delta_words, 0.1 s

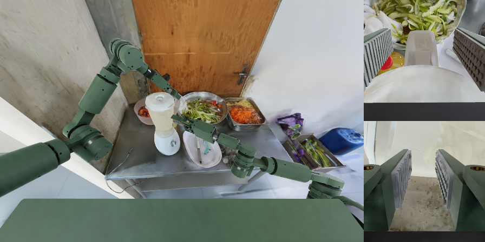R -32 455 429, -79 16 60, 29 95 12, 24. L -39 405 570, 47 79 40, 65 0 -76, 60. Base. Head 0 48. Camera 804, 0 74 68, 100 0 0

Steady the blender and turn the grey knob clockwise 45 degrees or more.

R left 10 down 78 near 3 tipaway 10 ccw 1 tipright 16 open 2 L right 0 tipaway 0 open 2 B500500500 E500499
